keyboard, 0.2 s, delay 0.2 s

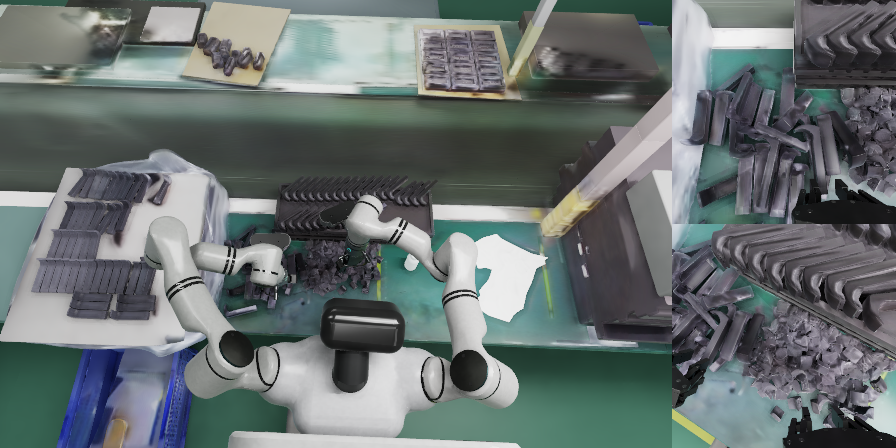R 51 1118 436, -8 100 0, 87 7 48, 32. L -141 1150 406, 0 97 26, 100 0 -1, 26. Camera 1233, 1 89 46, 100 -1 0

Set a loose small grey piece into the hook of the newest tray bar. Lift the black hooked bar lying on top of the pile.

R> a11 f10 s21 k3 q7 z2
